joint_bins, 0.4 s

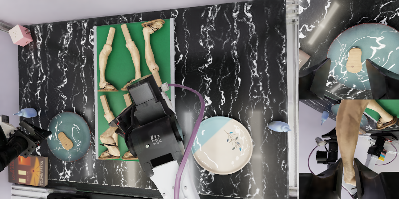R joints 22 126 126 -75 -39 80, 377 -6 230, -4 67 -74, -80 -46 -38, 20. L joints 7 89 62 -46 -12 -32, 299 364 92, 26 24 -94, 67 -75 -1, 66. Camera 453 -198 705, -1 20 -98, -1 -98 -20

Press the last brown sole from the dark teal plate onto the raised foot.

128 128 128 128 128 128 0 126 141 143 103 142 123 191
